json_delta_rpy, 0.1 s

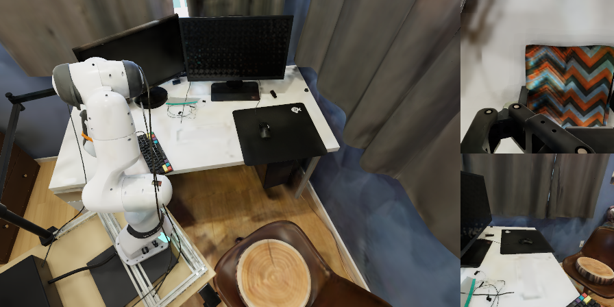R 34 460 1, 0 0 -100, -93 -36 0, 83. Camera 26 -446 1039, 37 44 -81, 77 -64 0

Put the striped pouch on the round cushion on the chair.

{"arm": {"position": {"x": -1.0, "y": -1.1, "z": 6.2}, "rotation": {"roll": -0.3, "pitch": 0.0, "yaw": 0.1}, "grip": 0.49}}
